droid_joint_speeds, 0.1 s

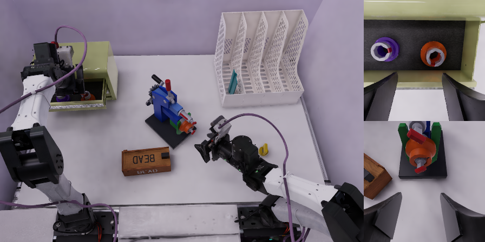R joints 40 58 14 28 -2 0, 245 -93 116, 72 64 -28, 66 -75 -1, 60. L joints 10 99 89 -44 5 4, 424 366 176, 58 1 -82, 5 -100 2, 66. Camera -165 16 952, 51 -4 -86, -4 -100 2

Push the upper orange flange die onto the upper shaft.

[0.00, 0.00, 0.00, 0.00, 0.00, 0.00, 0.29, -0.11, 0.05, -0.05, 0.12, -0.05, -0.07, 0.24]
